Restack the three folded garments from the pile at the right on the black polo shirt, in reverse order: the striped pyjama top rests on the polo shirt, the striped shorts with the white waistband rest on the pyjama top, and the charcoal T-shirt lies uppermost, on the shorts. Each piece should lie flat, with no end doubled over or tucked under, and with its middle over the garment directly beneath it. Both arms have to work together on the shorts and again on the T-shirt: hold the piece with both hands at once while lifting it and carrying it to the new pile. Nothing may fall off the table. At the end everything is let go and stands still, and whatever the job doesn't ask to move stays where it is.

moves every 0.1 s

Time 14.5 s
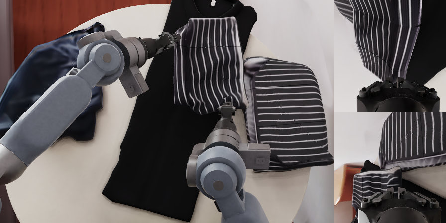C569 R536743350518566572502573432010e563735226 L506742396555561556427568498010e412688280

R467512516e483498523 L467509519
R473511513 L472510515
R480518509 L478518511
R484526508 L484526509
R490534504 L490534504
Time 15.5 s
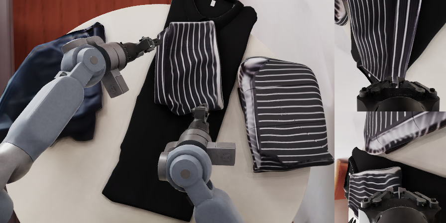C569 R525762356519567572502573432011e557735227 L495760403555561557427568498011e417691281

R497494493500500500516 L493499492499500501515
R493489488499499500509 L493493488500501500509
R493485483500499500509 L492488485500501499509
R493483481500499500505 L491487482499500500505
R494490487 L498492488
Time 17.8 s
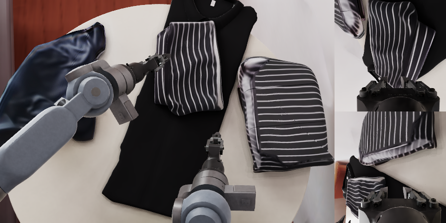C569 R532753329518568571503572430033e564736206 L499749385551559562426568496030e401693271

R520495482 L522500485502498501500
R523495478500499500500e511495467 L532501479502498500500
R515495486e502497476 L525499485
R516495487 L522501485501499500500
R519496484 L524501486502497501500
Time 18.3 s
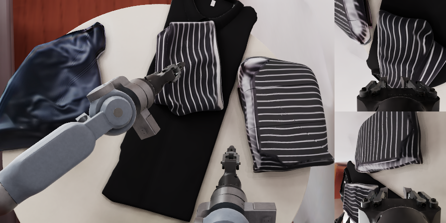C569 R539752321517569571504571430034e569734195 L508749379548558566426567495030e404697270

R524496480 L537502478502499501500e518517498
R516496488 L523501486e512513497
R519495490e507493481 L521500488501499499500
R525496487e511489475 L524499489503497500500
R531497484500500500500 L536502480502499500500
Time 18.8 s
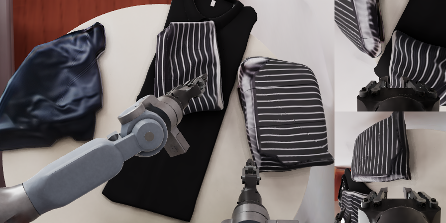C569 R551752311516569570504571430034e577728182 L524750370545555570426567495030e413703270

R520496491 L523502486
R524495495500500499495 L519501491501499500500
R531497495500499500495 L522501492502497501500
R540497495e513484478 L533503485
R525497496e503491485 L518503491501499500500
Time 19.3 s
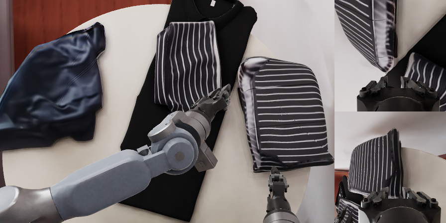C569 R564752308515570570505570429030e584721174 L537750364544554572426567495030e422707271

R524498500501501499494 L512503496501499500495
R526498503501500500494 L512504497501499501495
R530499503500501499495 L516502495
R525500502 L511503497
R518499502 L507502499
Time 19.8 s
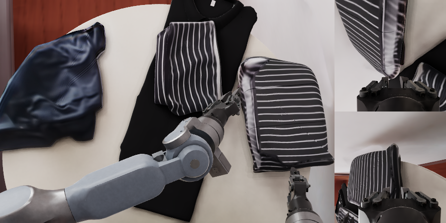C569 R575752308515570570504570429024e587718170 L544751362543553573426567495026e428708272

R515500501 L505502499
R512499502 L505502499
R512499502 L504502499501499500500
R510499502 L503502499
R509500501 L503502498e502494506
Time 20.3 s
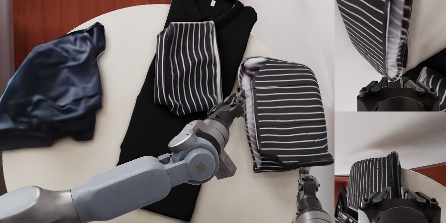C569 R580752308516570570504570429024e588716169 L546751361543553573426567495025e430709272

R508499501500499499500 L503501499e502493507
R508499501 L503498501
R509499501 L503499501
R506499501
R504499501
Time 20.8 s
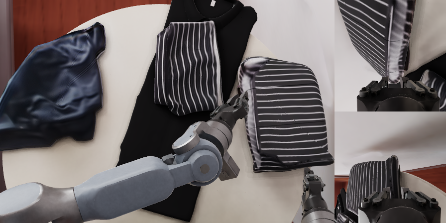C569 R583752308515570570505570429024e590716169 L548752360543553573426567495025e431707273

R502499501
R502499501
R501498501
R501498501
R501499501
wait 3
R503509506 L504510507
R506519512 L508519514
R505523513 L508523516
R504521513 L506522516
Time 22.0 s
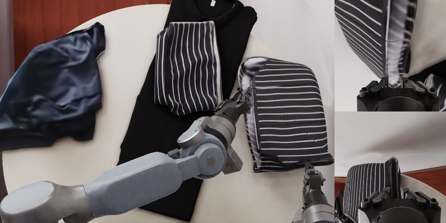C569 R585758313516569571506571429024e590717172 L551757366543552574426567495025e436707274

R502515514 L506517515
R502512513 L505514513
R501507509500500500492 L502509509499499501492
R500505503499500500492 L499505505499499501492e503495505
R499504502499500500488 L497506503499500500487e500495504
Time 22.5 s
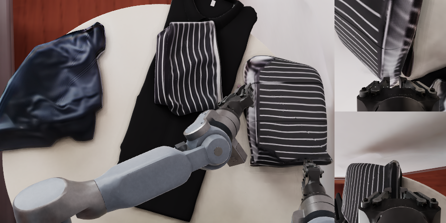C569 R587762318516569570505570429017e590720177 L554760371543552574426567495018e442706275

R499503503500500500492 L496508504500500501490
R499502501500500501485 L495508502499500501484
R500502499500500501485 L495508500499499501488
R500502499500500500486 L494508499499499501491
R500504498499500500491 L494508499499499501491
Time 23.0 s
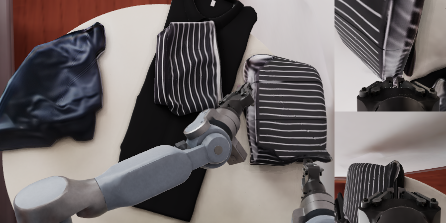C569 R587761319516569571506571430009e590720177 L555760372543551574427568496010e442706276

R500504497499500500492 L494508500498499501491
R500504497499500500492 L494508500
R500504498 L494508500
R500492498 L494497500
R500481498 L494486500
R500466501 L494472502
R500456504 L496462502
R501468505 L499474500
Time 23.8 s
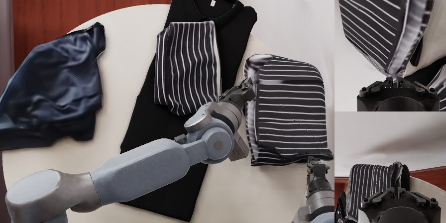C569 R587751318516570569505569428009e592719180 L553750371542554573426567494010e440702278

R501485504e497503503 L500489502
R499496502e496503502 L497500502
R499495503 L497500502
R500495503 L497500502
R500495502 L497500502
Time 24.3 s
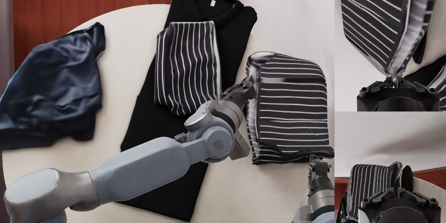C569 R587749318516570570505570429009e592720180 L554749371542553573426567494010e439702279

R500496502 L498500501
R500497501
hold
hold
hold
hold
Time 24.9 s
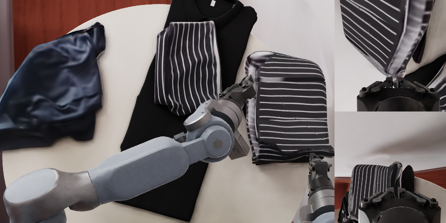C569 R586749318516569570506570429009e592720181 L553749371542553573426567494010e438701279

R490490506 L489491506
R478480511 L478481511501501500492
R469480515 L469481517
R468487516500501500492 L469488517
R468493515 L470493516
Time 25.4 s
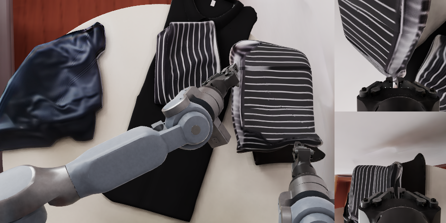C569 R575741324517570570505570429009e591725194 L541743377543553573426567495010e429699279

R467496516 L469494517
R467500515 L469495517500501500492
R465500515 L468497516
R478501509 L480498511
R478502509500501501492 L481499511
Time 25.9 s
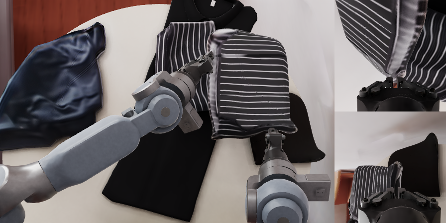C569 R561740331517569570505571429009e584730208 L528742384544553573426567496010e420696278

R472503512 L476499513
R463503515 L464499519
R476503509 L478499512
R477504509 L479499512500501500492
R471504512 L475500514
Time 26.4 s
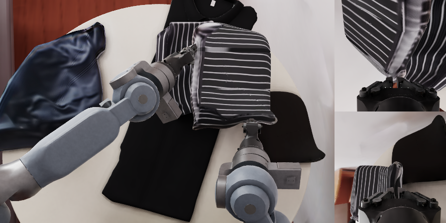C569 R548740338518569570504571430009e575733218 L516742391545553572426567497010e414694277

R462504515e466507522 L464500520
R476503509e476505513 L478500512
R476505509499501500492 L478501512
R471505512 L475501514
R465506513 L465502518500500501492
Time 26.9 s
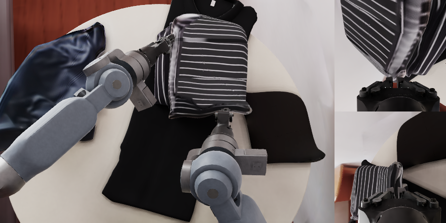C569 R536741344519569570503571430009e564735226 L504742397545553572426567497010e409692276

R467509513 L468505517
R468513513 L469509516
R475512509 L476509512
R486520504 L487518507
R493528502 L495526504
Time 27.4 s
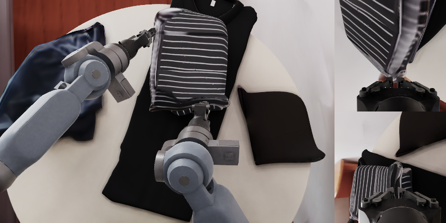C569 R524745350519568571503572430009e556734231 L492746404545552572426567498010e407691276

R496533498 L498533500
R497530497 L499530499
R498517496498500501514 L498518497499500501514
R497507494498500501512 L496510495499500501512
R496497490499500500516 L493501491499500501515
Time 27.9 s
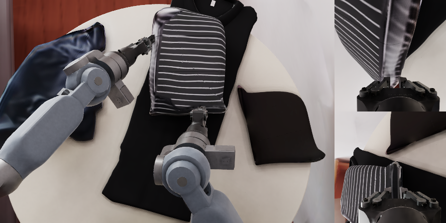C569 R524755349519569569502570429020e556735227 L490755404545553572425567497020e408694275

R494489486500500500509 L495494486499500500509
R491485483500499501509 L496489481500501499508e481503486
R490483481500499501505 L496487478500501499505e479503484
R491489488 L500494484
R492497495 L506498493
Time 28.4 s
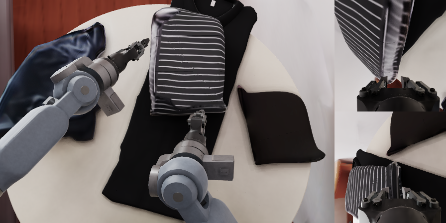C569 R522748343519569570502571429029e555736226 L485751397544553573426567497030e400694270

R496501498 L507501496
R496501498 L505502497
R497500499 L505502497
R497500499 L504502498
L504502498
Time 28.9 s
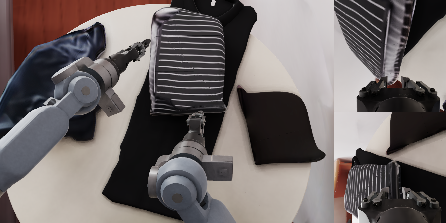C569 R521749343519569570503570429029e555736225 L486751397545553572426567497030e400694270

L503502498
L502502499
hold
hold
hold
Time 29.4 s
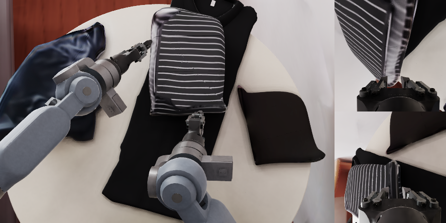C569 R521749342519569570503570429029e555736225 L487751397545553572426567497030e400694270

hold
R505496489 L502488491498501501500
R511492478 L505477481496502501500
R511493479 L506471485
R512496484501499500505e501503476 L513480482498502500500
R516499485501499500505e503502473 L519489475496502501500
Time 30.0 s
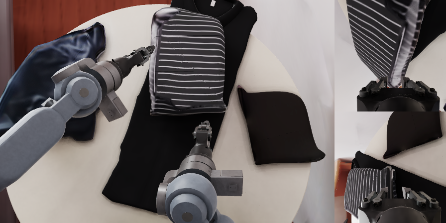C569 R525746334518569570503571429032e558736217 L490745387545559567424565494030e396692269

R520500484 L523487473497503501500
R520500487 L522488474497503501500
R520501489 L522492474497502501500
R520502489 L523493474497502500500e504507499
R520502489e510498478 L526496472496502500500e506509499
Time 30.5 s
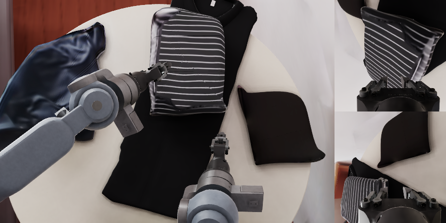C569 R534747327517569570503571429033e565736207 L500742373546564561423563492030e397692268

R519502490e509497478 L527498471496502500500
R519503490501500500500 L526497472497502500500
R520502491 L525499473497502501500
R521503491 L526500472496503501500
R521503492 L527500472496503500500
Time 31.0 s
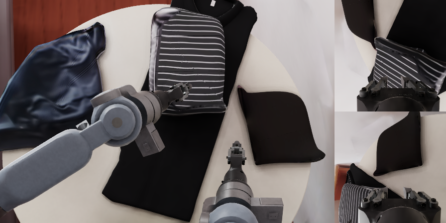C569 R543749322517569571503571430033e571733197 L513742359547570554421561490030e401695270

R522503491 L525501473497502500500
R523503491 L527503472496502501500
R524503492501499499500 L527503473496502501500
R526504492e512490477 L527502475497502500500e517511502
R529505492e509490477 L526505475496502500500e518513501
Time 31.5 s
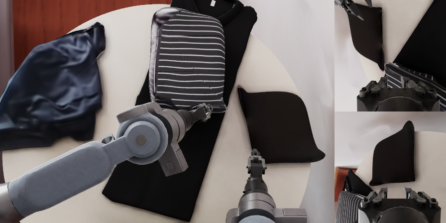C569 R554751318516568572504572431033e578729187 L526745345547574548420559489030e408698272

R529505492 L527505476496501500500
R533505494 L527507481497501500500
R536505496 L527511482497502501500
R538505496 L524514485497501501500
R537506497501500499494 L521514492498500501500
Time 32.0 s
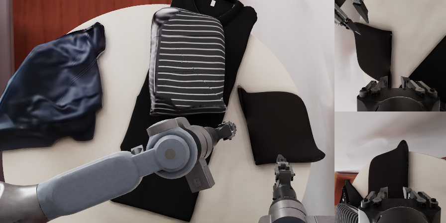C569 R569753315515567572504573431033e585723178 L539750335548577542419557488030e418702273

R533507499500500499494 L516514496498500501500
R529507499499501499495 L512512499
R523504500e501496493 L509510500
R518504499e499497493 L507507499499500500500
R514503499 L506505499
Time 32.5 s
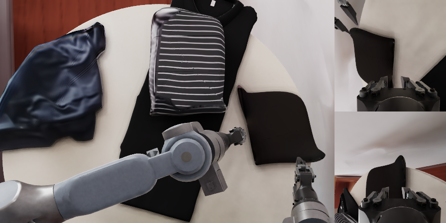C569 R580755315516567572504572431028e587719174 L545755333548578540418556487030e424704274

R513503500 L505504500
R512503500 L505504499
R510503500 L504504500e502495505
R509503500500500499500 L504503500499500500500e502494505
R509502500 L502501502
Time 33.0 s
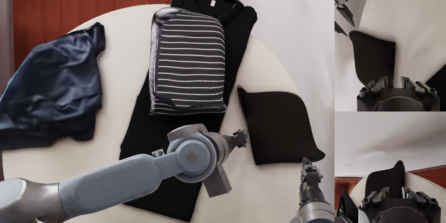C569 R584755315516567572505573431028e588718173 L547757332548579539418556486030e426703275

R509502499 L503500502
R509502500 L503501501
R507502500 L502500501
R504501500
R502501500
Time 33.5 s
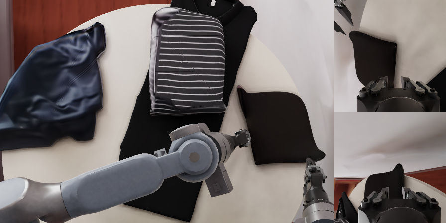C569 R586756315516567572505573431028e589718173 L548757333548579539418556486030e427704275

R502501500
R503501500
R502501500
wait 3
R504508506 L508507507
R506516513 L515515514
R505519516 L515518515
R504517516 L512517515
R503514516 L511513513
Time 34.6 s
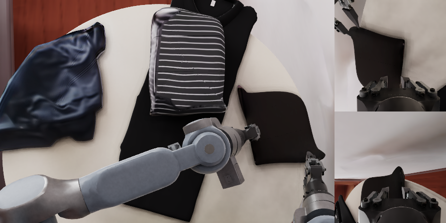C569 R589763321517567572505573431028e589720177 L556763338548578539419557486030e435704276

R503511515 L509511511
R501509508500499500491 L502510507500500501493e504494505
R500508500500499500491 L496510502500500501493e497495504
R499507496500500500485 L492508500500500501482
R498506495500500500489 L489508499500500501485
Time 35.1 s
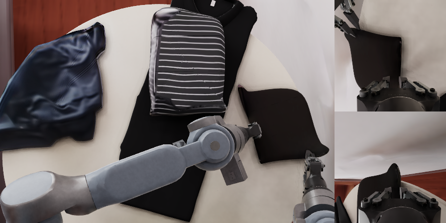C569 R590766323517566573506573432015e589721179 L558766341549578539419557487018e437703278

R498505496500500501483 L490508499499500501480
R499504497499500501487 L491509498499500502486
R499504497498500501492 L491509498499499502491
R499504497498500500492 L491509498499499502491
R499504497499500500492 L492509498499500502491
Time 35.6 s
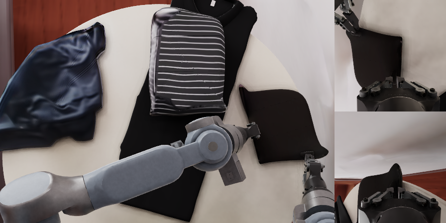C569 R590766323516566573506573432010e589721179 L558765341549577540419558487010e436703278

R499495497 L492500499
R499486497 L492491499
R501473500 L493479500
R502464503 L495469502
R503474504e499502504 L496480503
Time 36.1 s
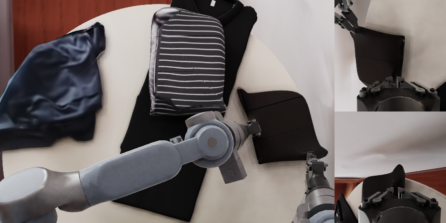C569 R589758322515568572506572431010e590720179 L556758340548579539418556487010e435700279

R503487504e496503502 L497493503e497493504
R502496501 L496501501e497495503
R503496502 L496500502
R503496502 L496500502
R503496502 L496501502
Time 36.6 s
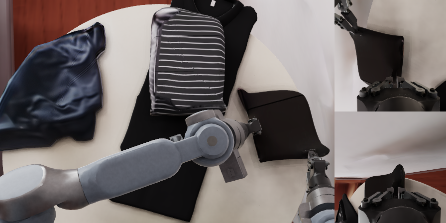C569 R589757322515568572506572431009e590721180 L556757340548579539418556487010e435699280

R503497502 L497501501
R503498501 L498500501
R503498501 L498500501
R502499501 L498501501
R502499501 L498501501
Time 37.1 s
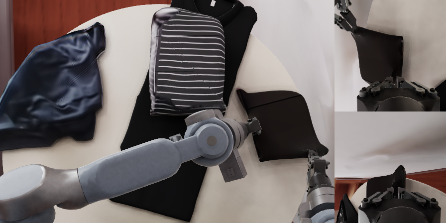C569 R589757322515567572505573431009e589721180 L556757340548579539418556487010e434698281

R501485502504501500492 L496484501503499501491
R499472503507501501492 L495468502506500502491
R499461503509501502492 L496454503509501502491
R498457503510501502492 L495449504511500502491
R494457505510501501492 L491448507511500502491
